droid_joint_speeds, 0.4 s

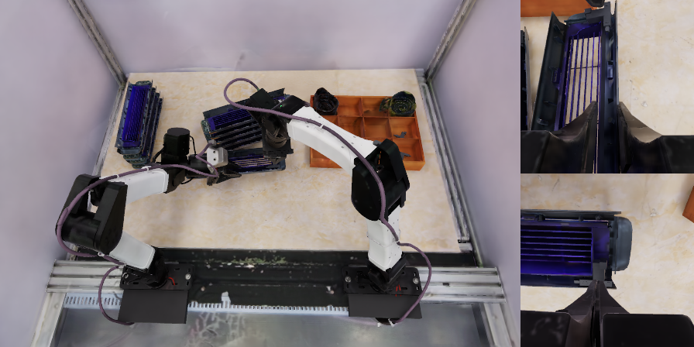R joints 44 111 100 -60 10 37, 310 -21 135, 32 9 -94, 10 -99 -6, 0. L joints -15 86 35 14 60 43, 285 87 104, 15 -94 -30, -98 -11 -15, 18. Camera -184 -40 956, 48 6 -88, 3 -100 -6

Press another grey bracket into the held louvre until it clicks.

[0.00, 0.01, 0.00, 0.00, 0.00, 0.00, 1.00, 0.00, 0.00, 0.00, 0.00, 0.00, 0.00, 1.00]
